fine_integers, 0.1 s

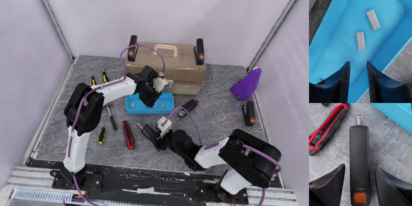R 217 -7 59, 58 74 -34, 78 -62 -1, 47. L 398 28 57, 29 -38 -88, -77 -64 2, 24. Camera -127 -19 854, 55 3 -83, 7 -100 1
21745,-673,5948,-20112,-9575,-13938,4710,39826,2813,5677,25720,-12029,6424,2421

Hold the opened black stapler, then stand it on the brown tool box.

21723,-988,5223,-20025,-9669,-14137,4736,40761,1426,5928,25707,-11872,7074,2402
